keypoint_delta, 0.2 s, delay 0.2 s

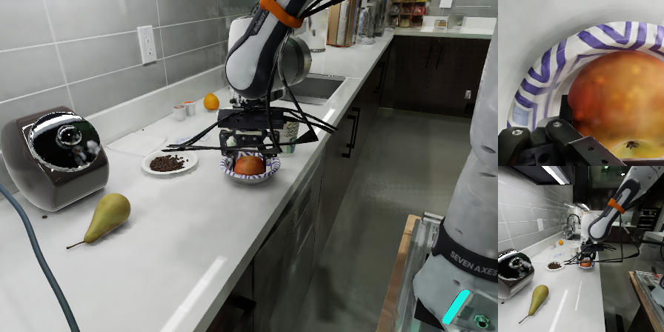R -1 399 715, 0 100 0, -100 0 6, 69. Camera 427, 0 48 88, 100 1 0

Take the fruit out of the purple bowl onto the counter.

R501466500460500502539501497
